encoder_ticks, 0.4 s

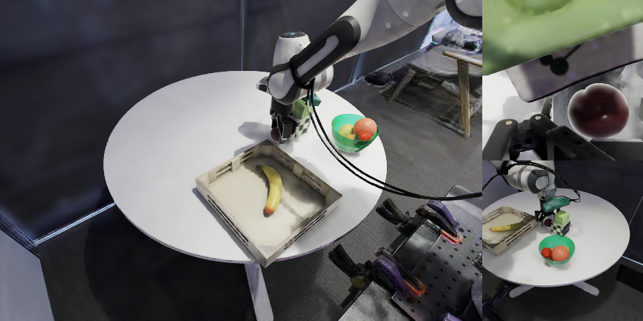R joints -9 51 5 -90 -5 142 -67, 688 -62 20, 0 -1 -100, -91 42 0, 86. Camera 216 478 597, 55 -44 -71, -61 -79 1
1942,2632,2105,1024,1991,3664,1289,86

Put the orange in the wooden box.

1942,2622,2105,1014,1997,3663,1291,86
